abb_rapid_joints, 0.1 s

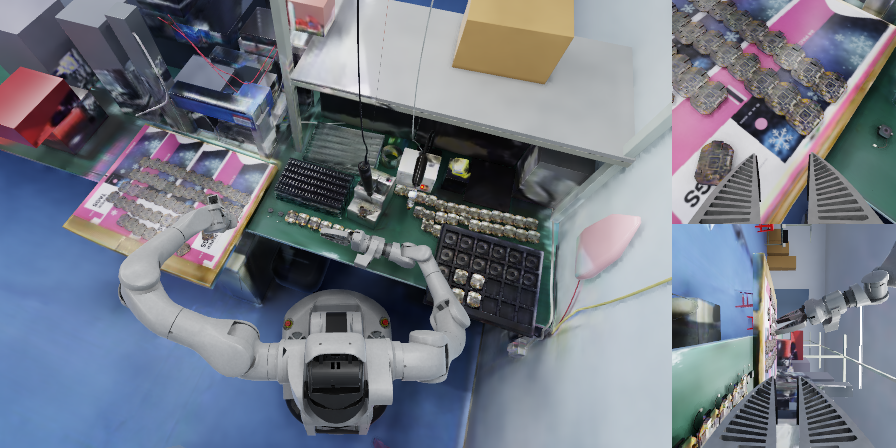R joints -50 -35 -32 -70 -71 57 -26, 521 47 116, 30 95 -1, 0 1 100, 24. L joints -60 65 155 -99 -141 24 37, 577 443 92, 41 15 -90, 31 -95 -1, 57. Camera -105 -6 1406, 46 0 -89, 0 -100 -1
T_ROB_R: MoveAbsJ [-49.6,-34.9,-31.6,-70.4,-71.2,56.8,-26.1], vmax, fine, tool0;
T_ROB_R: g_MoveTo 24.1;
T_ROB_L: MoveAbsJ [-60.1,65.3,155.3,-99.1,-140.6,23.6,37.2], vmax, fine, tool0;
T_ROB_L: g_MoveTo 57.4;

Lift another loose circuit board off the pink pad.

T_ROB_R: g_MoveTo 24.9;
T_ROB_L: MoveAbsJ [-62.4,71.7,155.3,-90.5,-128.8,36.9,25.9], vmax, fine, tool0;
T_ROB_L: g_MoveTo 57.5;
